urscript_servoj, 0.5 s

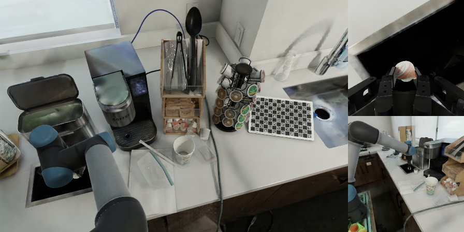R joints -165 -59 88 -118 -90 224, 602 301 29, -1 0 -100, 48 87 0, 29. Camera 142 -1 912, 57 -15 -80, -27 -96 -1
servoj([-2.8798, -1.0375, 1.5334, -2.0612, -1.5652, 3.9087])
rq_move(167)

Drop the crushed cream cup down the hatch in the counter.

servoj([-2.8786, -1.0381, 1.5273, -2.0539, -1.5651, 3.9100])
rq_move(104)
